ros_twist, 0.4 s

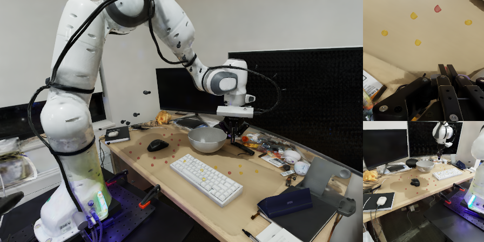R 532 -298 130, 3 1 -100, -26 97 0, 8. Camera -217 -560 503, 76 56 -34, 58 -81 -4

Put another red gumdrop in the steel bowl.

twist: {linear: {x: 0.119, y: 0.213, z: -0.060}, angular: {x: 0.00, y: 0.00, z: 0.00}}
gripper: {position: 0.000}
